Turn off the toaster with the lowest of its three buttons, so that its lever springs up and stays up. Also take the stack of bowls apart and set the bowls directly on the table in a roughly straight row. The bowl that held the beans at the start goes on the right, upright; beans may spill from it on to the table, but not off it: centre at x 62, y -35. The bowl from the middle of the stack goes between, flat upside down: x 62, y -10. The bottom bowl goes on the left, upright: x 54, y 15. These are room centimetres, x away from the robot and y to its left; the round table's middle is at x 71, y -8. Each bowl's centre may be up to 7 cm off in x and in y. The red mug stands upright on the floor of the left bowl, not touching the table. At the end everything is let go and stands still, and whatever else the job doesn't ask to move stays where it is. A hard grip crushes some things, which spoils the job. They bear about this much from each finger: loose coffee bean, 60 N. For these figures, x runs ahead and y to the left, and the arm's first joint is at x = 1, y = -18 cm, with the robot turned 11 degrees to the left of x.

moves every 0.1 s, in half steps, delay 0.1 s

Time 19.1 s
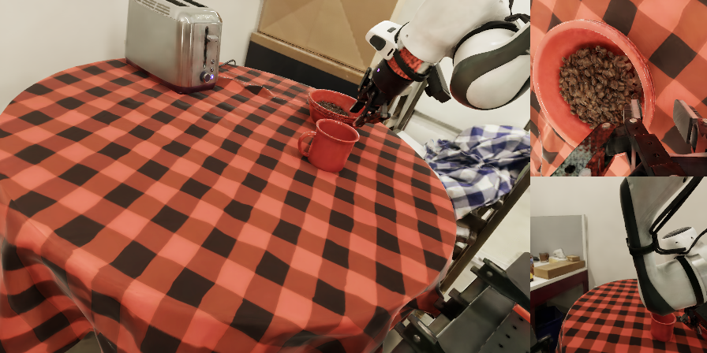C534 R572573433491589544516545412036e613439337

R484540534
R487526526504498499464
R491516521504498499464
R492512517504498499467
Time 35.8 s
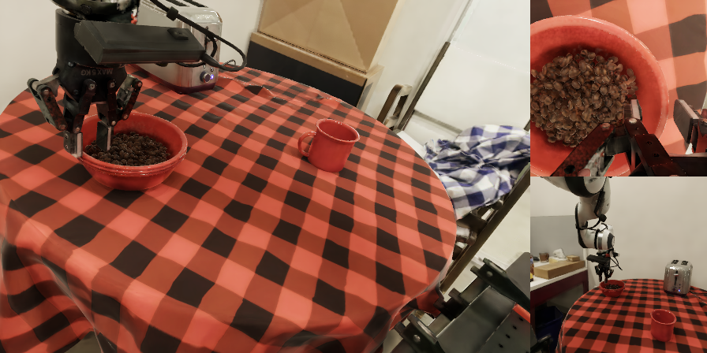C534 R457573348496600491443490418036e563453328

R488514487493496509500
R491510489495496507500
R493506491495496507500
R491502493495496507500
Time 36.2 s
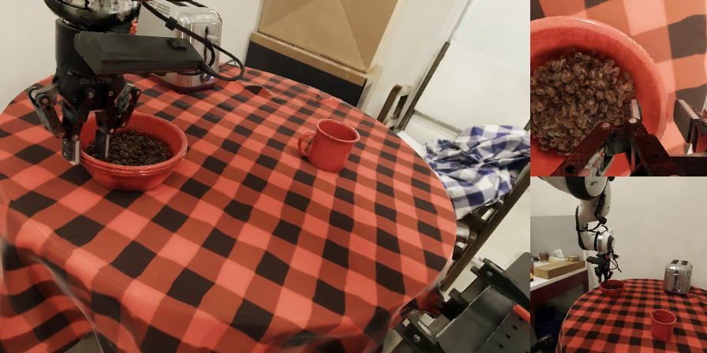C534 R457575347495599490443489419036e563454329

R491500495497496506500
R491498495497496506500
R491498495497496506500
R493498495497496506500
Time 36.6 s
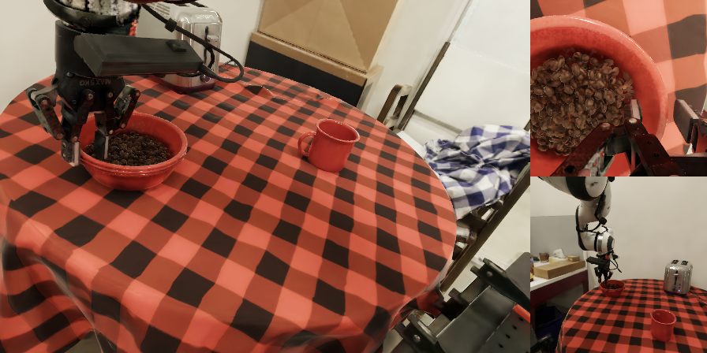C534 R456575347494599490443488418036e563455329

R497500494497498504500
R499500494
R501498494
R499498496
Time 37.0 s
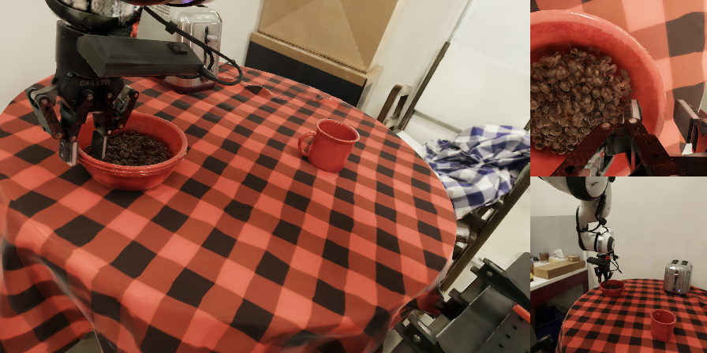C534 R456575347492599489445486418036e563455329

hold
hold
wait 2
R502500500500500500490
R504498499500500500490
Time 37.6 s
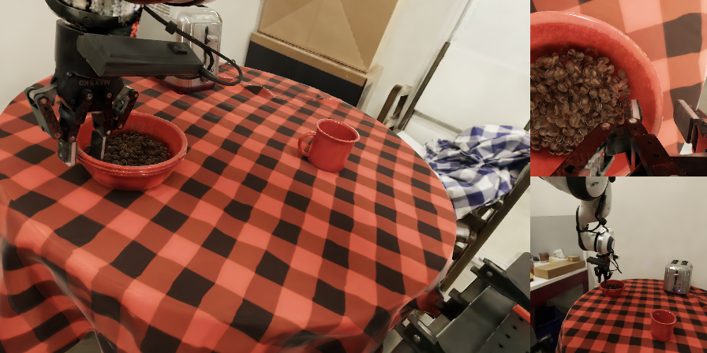C534 R455575346492599488445486418035e564455329

R504498499500500500492
hold
R502498502500500500474
R502498502500500500474
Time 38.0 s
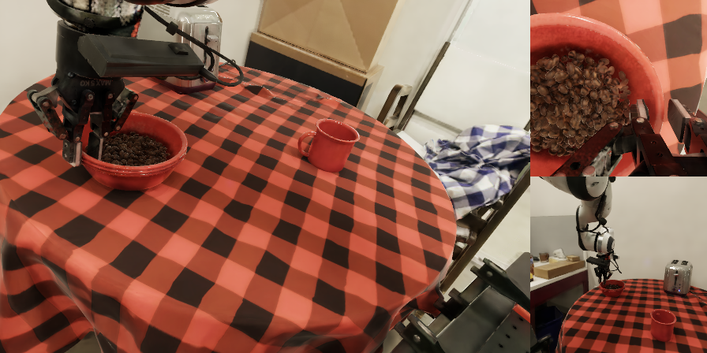C534 R456575346492599488445486418025e564455329

R502498500500500500477
R500498500500498500486
R502498500500498500488
R500498500500498500488
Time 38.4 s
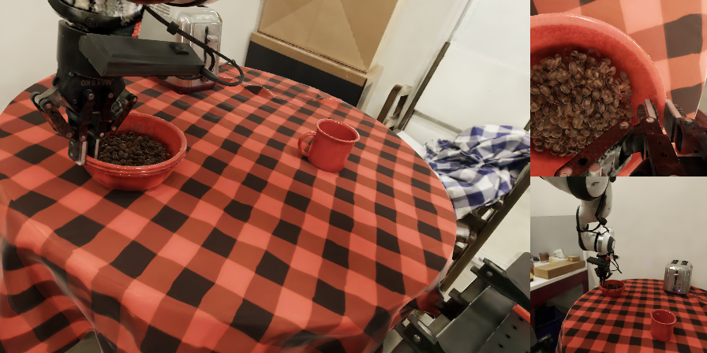C534 R456575346492599488445485418013e564455329

R502498500500500500488
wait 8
R500490500504500498490
R500480500507500495490
R500476500519500488490
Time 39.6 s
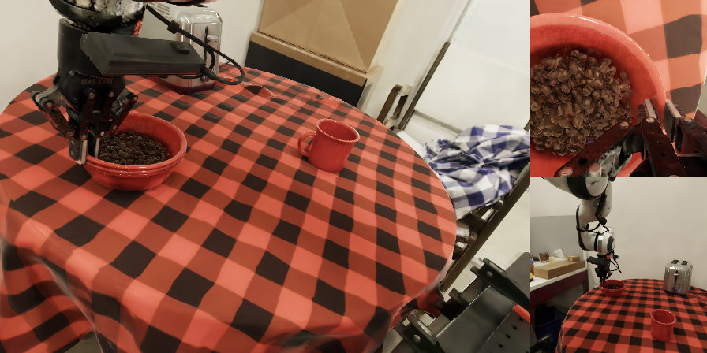C534 R456574346492599488445485418012e564454329

R500472500530500480490
R500472502539502473490
R497472504545504470490
R495462509547504470491
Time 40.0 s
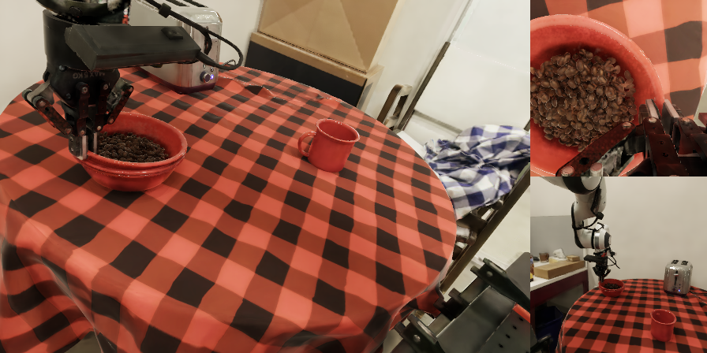C534 R457572345499600497446497416009e561451324

R492454515547506472492
R493428521547506474493
R491404525547506476493
R492418529538506483494
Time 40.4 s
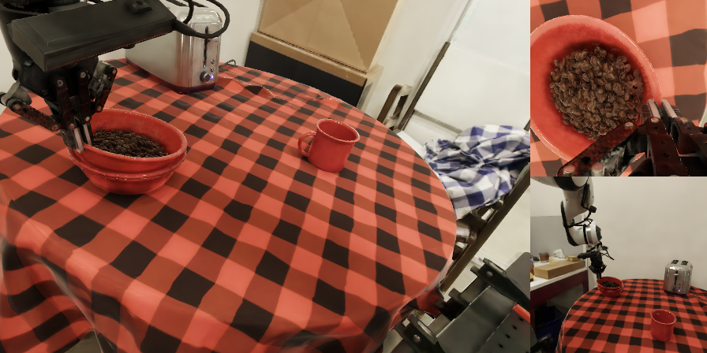C534 R457566343513598514448519417006e556449315

R490438532529506490494
R494466531519504494494
R496484535516504496494
R496490533516504496494
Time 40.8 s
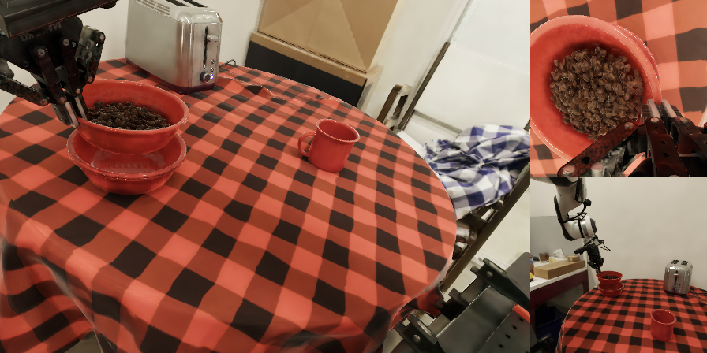C534 R457558343517596522449528419006e555447311

R494490529514504496494
R490492519512504498494
R489496507508502499494
R490502501
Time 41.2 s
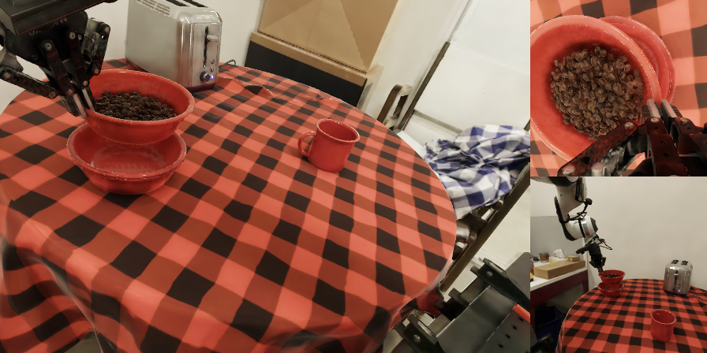C534 R457557346519594527448533421006e554447310

R494506499
R496506501
R501504504
hold
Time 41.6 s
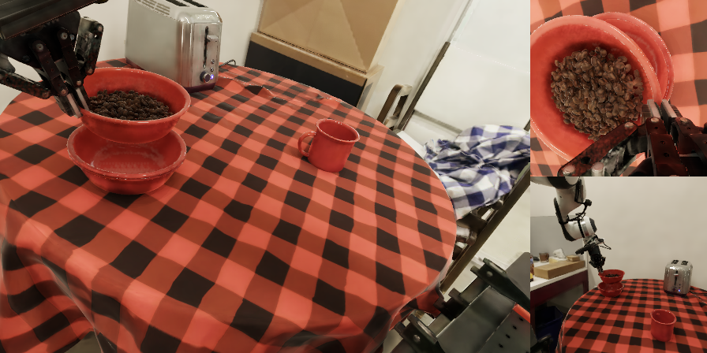C534 R456557346519594529448534422006e553448310

hold
hold
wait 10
R529480519498504500494
R558462541498506500494
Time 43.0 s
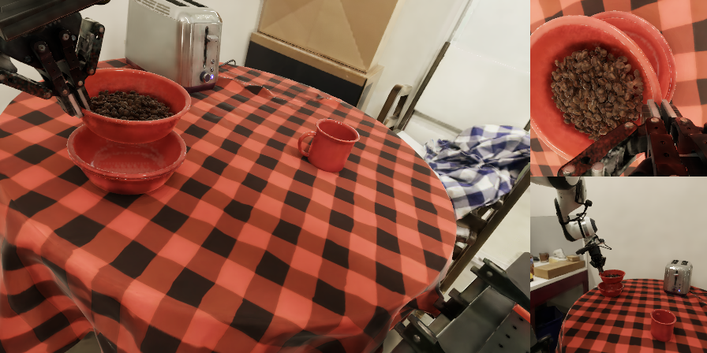C534 R456557347519594529448534422006e554448310

R593452567498510500494
R619448580496512501494
R633454582494514501494
R637460579494514503494
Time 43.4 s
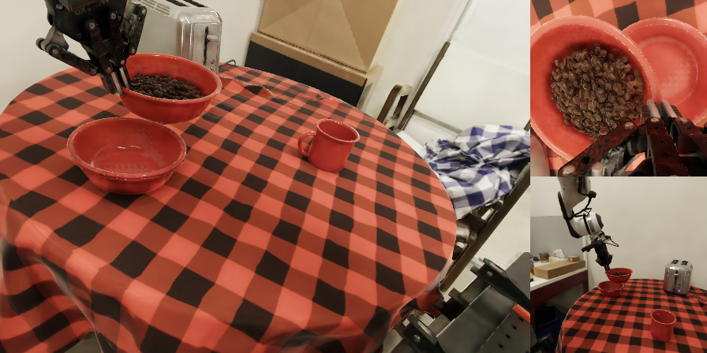C534 R467551359522594528444535425006e560442312

R637468576496514502494
R636472574496514502494
R634476574496514502494
R631478576496514502494
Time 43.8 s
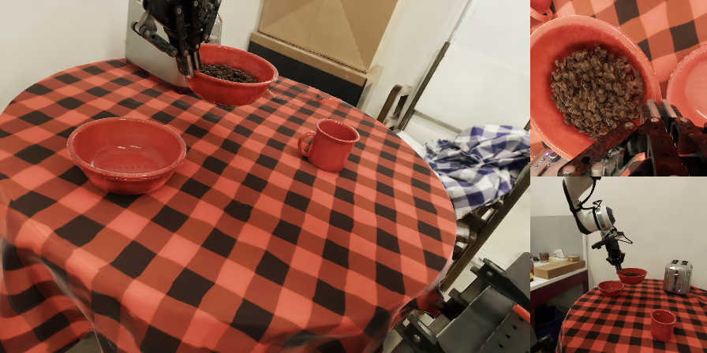C534 R487546373524594526438535430006e571434314

R629480579497514504494
R627482581497514504494
R625484581497514504494
R623486581497512506494
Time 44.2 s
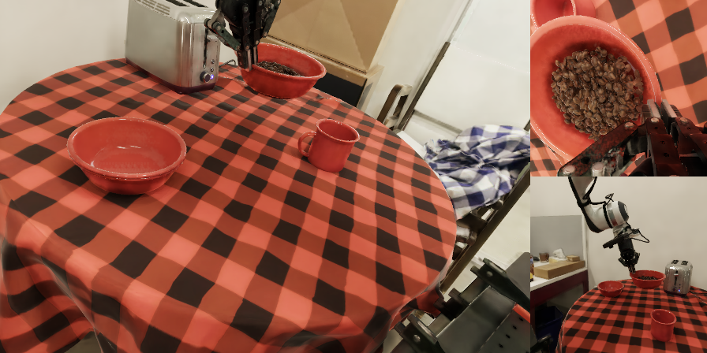C534 R507544388527593523433535434006e580429314

R619490582497512506494
R619494582497514506494
R617500582497514506494
R615504584497514506494
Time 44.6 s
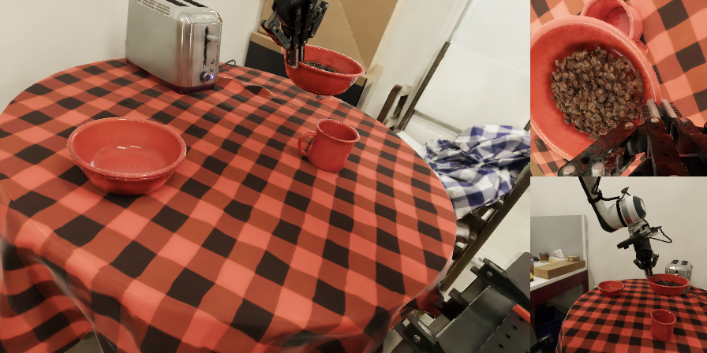C534 R527542402529594521429535439006e587427316

R613512584497514506494
R612518587499514506494
R606530589499514506494
R602544590497514506494
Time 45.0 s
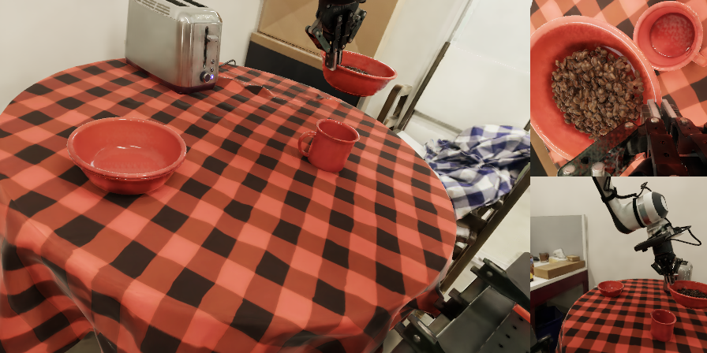C534 R547543416530594518424535445006e592427319

R594566591497514506494
R586584594497514506494
R565612585499514506494
R545634573499512506494
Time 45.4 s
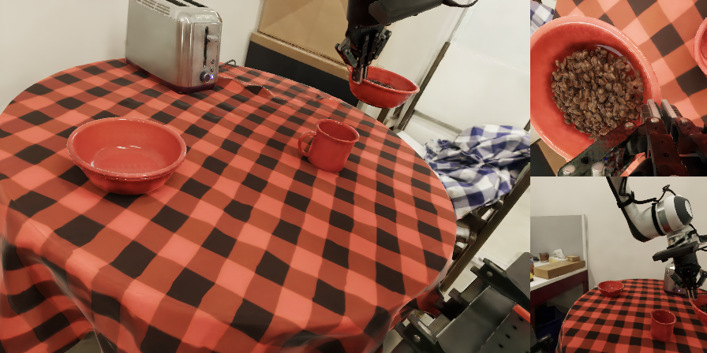C534 R565551427531594515420534450006e595431326

R517636552499508504494
R499628538501506504494
R488600532
R485574528506504501494
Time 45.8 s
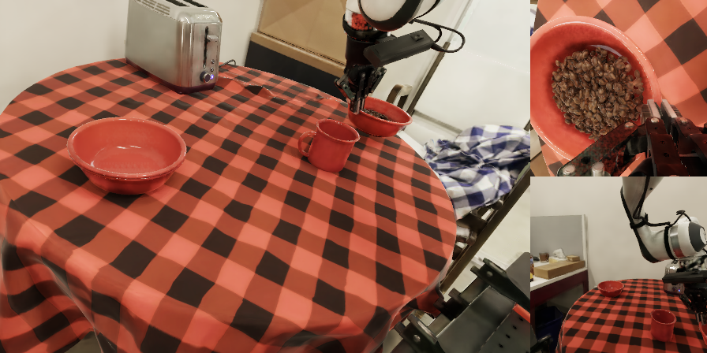C534 R570570431529595511418531452006e594440335

R489546528508504499494
R491532527508504499494
R493518525508504499494
R493512523506504499494
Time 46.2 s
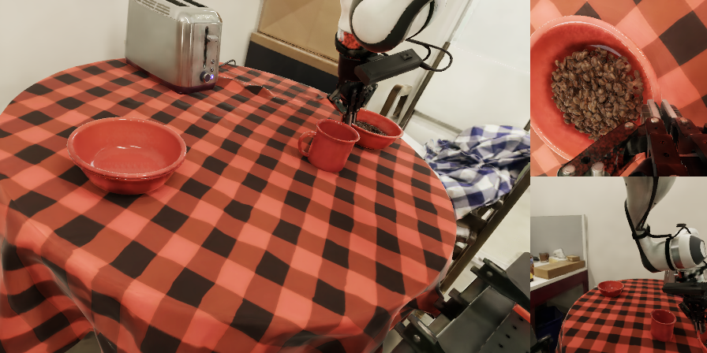C534 R569577432529595511418530452006e593444339

R495512521506504499494
R494512519506504499494
R494512519506504499524
R494512519506504499524
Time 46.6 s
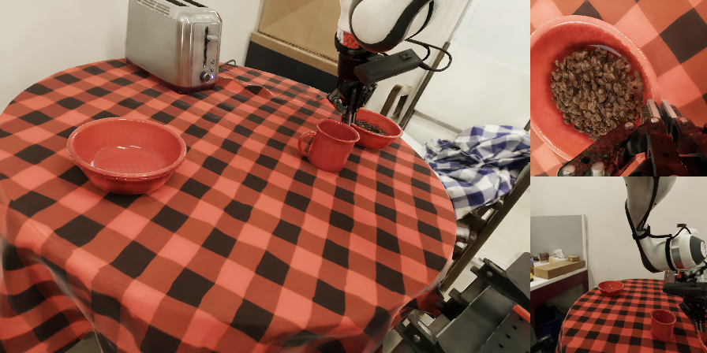C534 R569577432529595511417530453007e593445339

R494512517506502497523
R495512511504502498514
R497510504502500500505
R498506500
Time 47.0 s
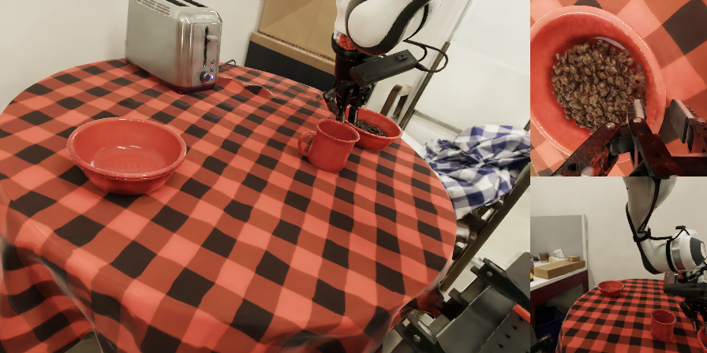C534 R569578434530595513417532454030e592446339

hold
R504498498
R502498498
R501498496
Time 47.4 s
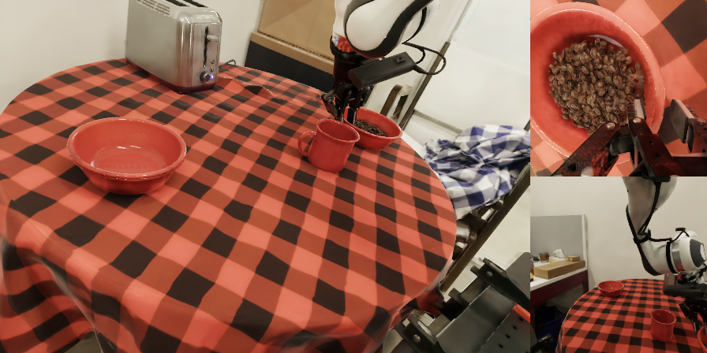C534 R569579435530595513417532454030e591447340

R501498496
R501498496
R501498496
R501498496
R501498496
R501498496
R501498496
R501498496
R501498496
R501498496
R499496496
R499496496
R498496498
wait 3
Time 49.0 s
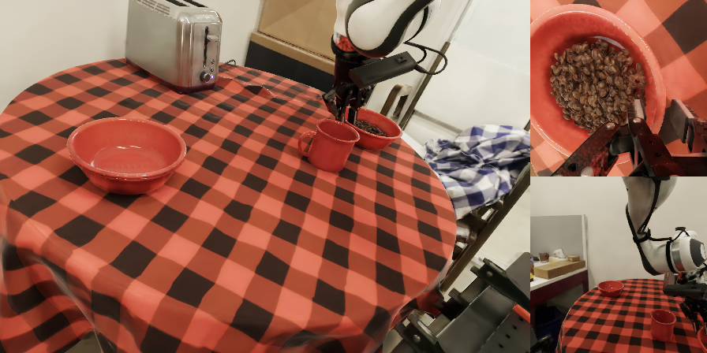C534 R569578435529595513417532454030e591446340

hold
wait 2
R485472492498496500500
R467444482498494500500
R431434460496482501500
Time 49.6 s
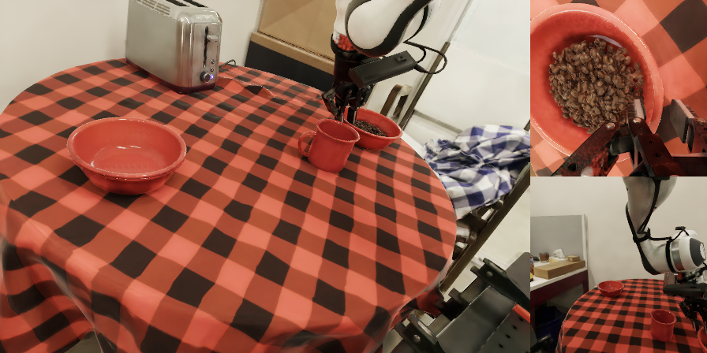C534 R567577434529595514417532454030e591445339

R406434439494474501500
R386446424492468501500
R380458414490464501500
R380468414490464501500
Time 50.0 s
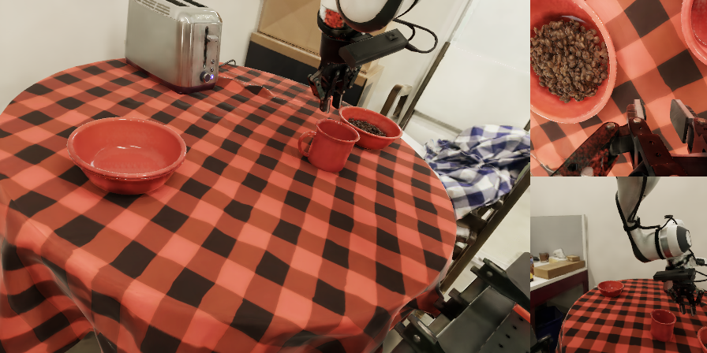C534 R552568428524596516423529444030e590440334

R383474416490464501500
R383478420490464501500
R381480420490464501500
R379482422490464501500
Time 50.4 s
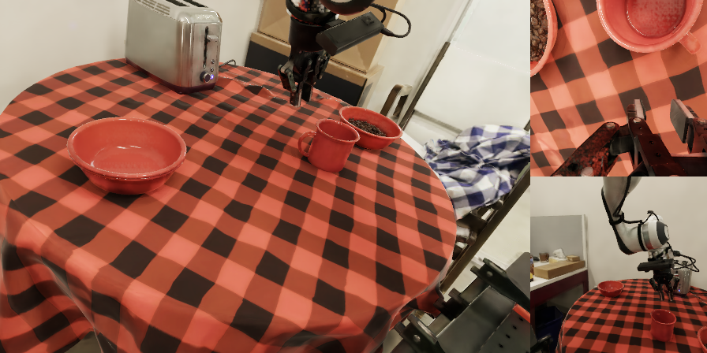C534 R533564416519597518435526429030e586437329

R379484422490464501500
R379488422490464501500
R378488425490464503500
R374492427490464503500
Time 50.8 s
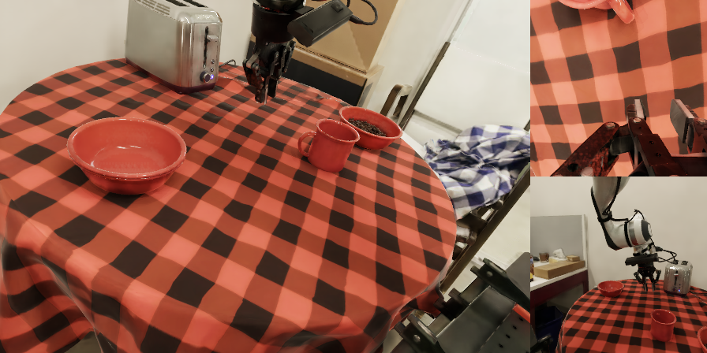C534 R514562403514597518450523417030e582436326

R370494432490466503500
R366502432490466503500
R363512435488466502500
R361526437488466502500
